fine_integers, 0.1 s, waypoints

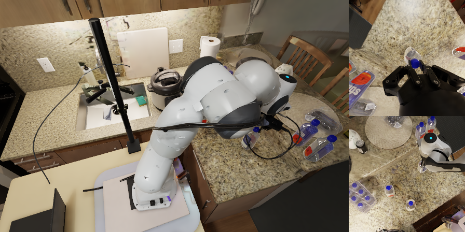R 560 95 58, 0 0 -100, -62 79 0, 32. Camera -39 -301 827, 20 62 -76, 95 -31 0
56002,9499,5822,10233,-29662,-21,3216

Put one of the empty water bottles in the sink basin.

56002,9499,6822,10208,-29680,-36,41
